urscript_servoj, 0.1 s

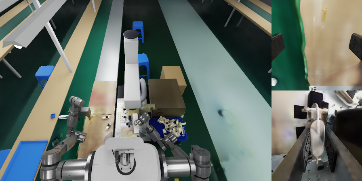R joints 135 -100 -125 -93 12 110 -53, 443 -29 48, 41 17 -90, 90 7 43, 19. L joints -124 -85 107 -110 -23 141 -29, 469 429 110, -3 1 -100, 0 -100 -1, 94. Camera -119 -42 1262, 63 -2 -78, -3 -100 0
servoj([2.3633, -1.7494, -2.1768, -1.6314, 0.2133, 1.9219, -0.9215]) # right
rq_move(203) # right
servoj([-2.1642, -1.4753, 1.8762, -1.9283, -0.3953, 2.4688, -0.5136]) # left
rq_move(1) # left

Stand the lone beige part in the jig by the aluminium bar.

servoj([2.3638, -1.7462, -2.1757, -1.6267, 0.2152, 1.9163, -0.9215]) # right
rq_move(210) # right
